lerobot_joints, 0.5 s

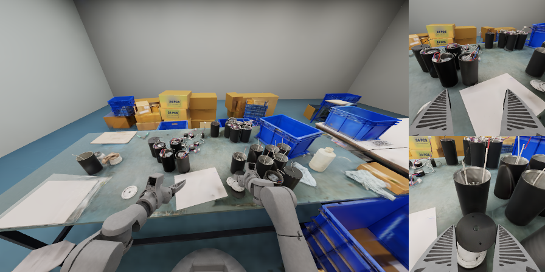R joints -65 3 -3 -128 9 -66 -18, 544 -222 98, 72 -9 -68, -13 -99 0, 88. L joints 91 8 -3 -148 -4 46 -9, 462 189 184, 85 -18 -50, -21 -98 0, 119. Base. Camera 56 24 733, 84 -1 -55, -1 -100 -1
{"right_j1.pos": -64.8, "right_j2.pos": 3.2, "right_j3.pos": -3.2, "right_j4.pos": -128.4, "right_j5.pos": 8.8, "right_j6.pos": -66.0, "right_j7.pos": -17.7, "right_grip.pos": 73, "left_j1.pos": 91.1, "left_j2.pos": 8.4, "left_j3.pos": -3.3, "left_j4.pos": -148.0, "left_j5.pos": -4.2, "left_j6.pos": 46.3, "left_j7.pos": -9.1, "left_grip.pos": 99, "forward.pos": 0.0, "left.pos": 0.0, "turn_left.pos": 0.0}

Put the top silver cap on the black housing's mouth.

{"right_j1.pos": -64.7, "right_j2.pos": 6.7, "right_j3.pos": 4.3, "right_j4.pos": -145.3, "right_j5.pos": 15.9, "right_j6.pos": -79.3, "right_j7.pos": -25.5, "right_grip.pos": 61, "left_j1.pos": 91.1, "left_j2.pos": 8.4, "left_j3.pos": -3.3, "left_j4.pos": -148.0, "left_j5.pos": -4.2, "left_j6.pos": 46.3, "left_j7.pos": -9.1, "left_grip.pos": 99, "forward.pos": 0.0, "left.pos": 0.0, "turn_left.pos": 0.0}
